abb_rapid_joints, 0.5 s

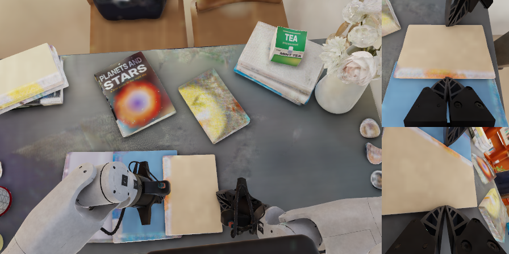R joints -48 -31 -32 -122 9 28 -31, 206 -68 13, 50 52 -69, 83 -8 55, 0. L joints 97 -44 -57 -124 26 40 -66, 212 91 37, 0 -38 -92, -100 0 0, 0. Camera 96 25 881, 34 -3 -94, -9 -100 0
T_ROB_R: MoveAbsJ [-47.5,-30.8,-32.2,-121.5,8.7,28.1,-30.7], vmax, fine, tool0;
T_ROB_R: g_MoveTo 0.0;
T_ROB_L: MoveAbsJ [97.4,-44.3,-56.8,-123.7,26.3,39.9,-66.0], vmax, fine, tool0;
T_ROB_L: g_MoveTo 0.0;

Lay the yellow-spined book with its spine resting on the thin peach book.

T_ROB_R: MoveAbsJ [-47.0,-28.8,-32.8,-121.4,7.3,26.1,-30.1], vmax, fine, tool0;
T_ROB_L: MoveAbsJ [99.1,-42.5,-59.0,-124.1,24.5,38.3,-65.5], vmax, fine, tool0;
